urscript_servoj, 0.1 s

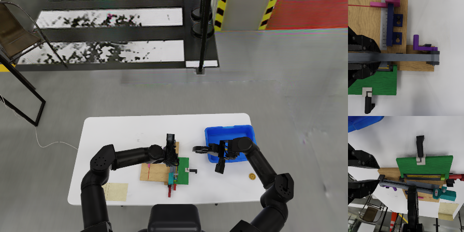R joints -59 -48 64 -69 55 -55 6, 500 -129 130, 22 73 -64, 3 65 76, 24. L joints -84 23 -105 -89 153 17 65, 440 17 82, 15 0 -99, -2 -100 0, 18. Camera 55 -30 1339, 49 2 -87, 1 -100 -2
servoj([-1.0238, -0.8358, 1.1171, -1.2026, 0.9667, -0.9671, 0.0970]) # right
rq_move(195) # right
servoj([-1.4697, 0.3979, -1.8401, -1.5470, 2.6772, 0.2952, 1.1335]) # left
rq_move(211) # left

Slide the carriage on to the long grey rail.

rq_move(196) # right
servoj([-1.4661, 0.3985, -1.8389, -1.5509, 2.6764, 0.2928, 1.1356]) # left
rq_move(180) # left
